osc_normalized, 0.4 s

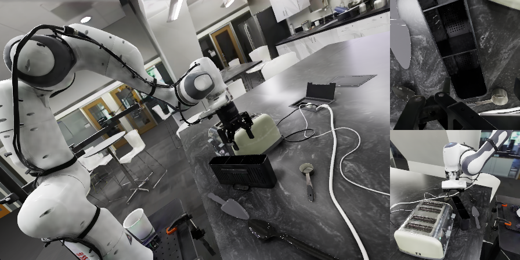R 542 84 167, -3 -17 -98, 96 27 -7, 80. Camera 326 -534 512, 12 95 -30, 84 -26 -48

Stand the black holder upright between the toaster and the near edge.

[-0.115, 0.098, 0.010, 0.115, 0.006, 0.194, -0.82]
